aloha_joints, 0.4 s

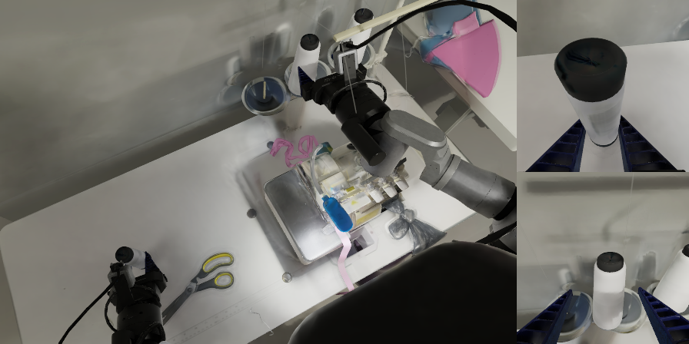R joints -22 -50 24 -98 18 33 -17, 593 -332 272, 98 -6 -20, -6 -100 0, 88. L joints 11 12 -4 -96 30 13 111, 417 240 65, 89 -12 -43, -14 -99 0, 39. Camera 161 42 924, 35 -18 -92, -45 -89 0
[0.188, 0.209, -0.076, -1.669, 0.518, 0.231, 1.937, 0.38, -0.392, -0.868, 0.427, -1.706, 0.311, 0.584, -0.300, 0.85]

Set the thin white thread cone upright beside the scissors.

[0.157, 0.215, -0.100, -1.562, 0.533, 0.154, 1.934, 0.00, -0.389, -0.849, 0.413, -1.709, 0.327, 0.628, -0.299, 0.85]
